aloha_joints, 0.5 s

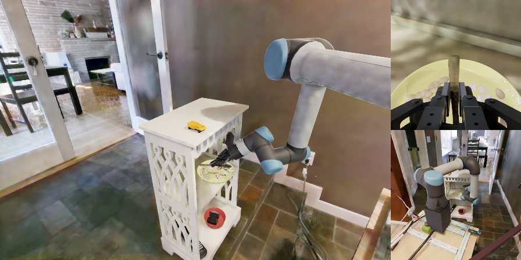R joints -204 -5 91 -207 -48 -47, 703 21 -274, 63 46 -63, 59 -81 0, 9. Camera 148 585 278, 70 -57 -42, -64 -76 -4
[-3.554, -0.091, 1.585, -3.621, -0.830, -0.821, 0.11]

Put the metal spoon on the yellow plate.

[-3.554, -0.078, 1.574, -3.622, -0.829, -0.822, 0.00]
